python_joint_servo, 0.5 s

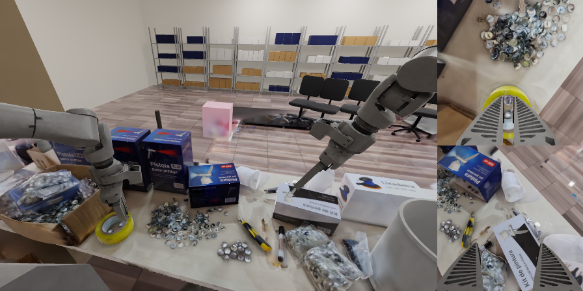R joints 3 -82 -80 -119 80 -76 14, 246 -292 223, 26 22 -94, 64 -77 0, 119. L joints -21 67 130 -106 -34 50 -48, 208 372 71, -1 0 -100, -93 -37 1, 19. Base. Camera -229 25 635, 86 -1 -51, 0 -100 1
right.servo_j([0.058, -1.438, -1.400, -2.075, 1.397, -1.328, 0.248])
right.gripper.move(0.119)
left.servo_j([-0.366, 1.173, 2.266, -1.843, -0.592, 0.867, -0.833])
left.gripper.move(0.019)
base.move(0.000, 0.000, 0.000)

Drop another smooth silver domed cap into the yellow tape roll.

left.servo_j([-0.374, 1.219, 2.303, -1.771, -0.528, 0.769, -0.883])
left.gripper.move(0.015)
